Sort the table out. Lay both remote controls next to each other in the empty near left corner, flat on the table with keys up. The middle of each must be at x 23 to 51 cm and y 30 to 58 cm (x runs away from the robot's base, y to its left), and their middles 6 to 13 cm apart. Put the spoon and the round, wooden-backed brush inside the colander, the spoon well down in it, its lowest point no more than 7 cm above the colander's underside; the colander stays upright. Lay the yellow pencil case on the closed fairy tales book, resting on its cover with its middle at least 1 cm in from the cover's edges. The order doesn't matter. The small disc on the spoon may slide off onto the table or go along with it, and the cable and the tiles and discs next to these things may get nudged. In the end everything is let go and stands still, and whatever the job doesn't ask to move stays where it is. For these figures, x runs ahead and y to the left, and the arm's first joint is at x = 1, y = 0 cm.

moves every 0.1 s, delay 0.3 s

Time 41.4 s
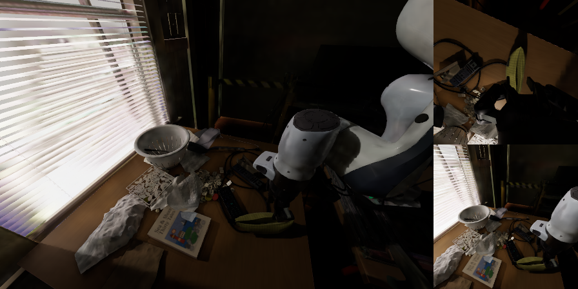C540 R546624307503600502505501400050e611467326

R492499497
R496501499
R498502500
R499503501
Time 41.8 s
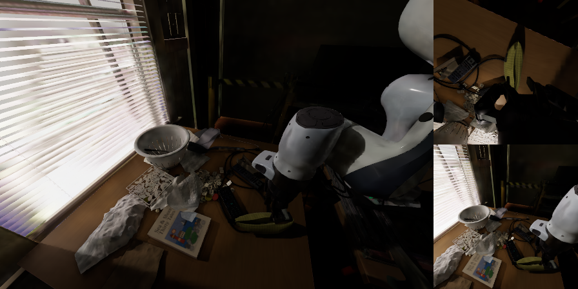C540 R543622305500600500504500400050e612467326

R500503501
R500503501
R500503501
R500503501
R499502501
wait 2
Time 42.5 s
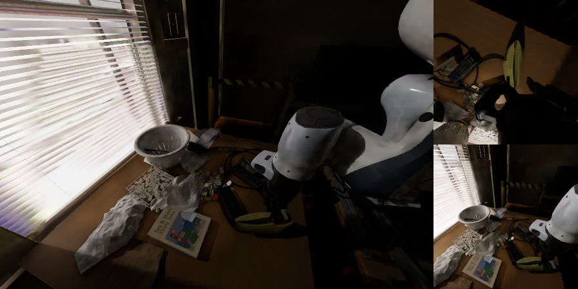C540 R542622305500600500503500400050e611467326

hold
hold
hold
R501510504500500499538
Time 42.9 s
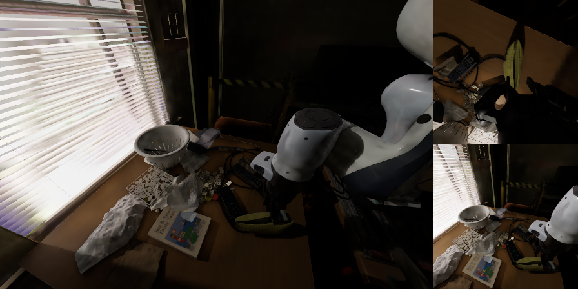C540 R542623305500600501504501400050e611467325

R501521506499500499538
R501531506499499500535
R500538506499499500526
R500539503499498500518
